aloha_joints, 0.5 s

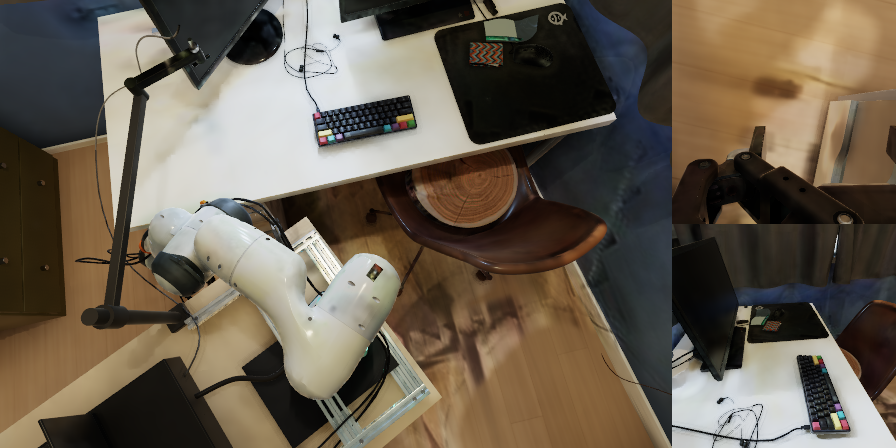R joints 111 91 17 -78 91 182 29, 443 303 -325, 8 32 -94, 98 -19 2, 87. Camera 2 -11 1046, 21 -12 -97, -59 -81 -3
[1.930, 1.590, 0.296, -1.363, 1.589, 3.174, 0.504, 0.99]

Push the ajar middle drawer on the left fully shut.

[1.884, 1.543, 0.318, -1.451, 1.638, 3.091, 0.501, 1.00]
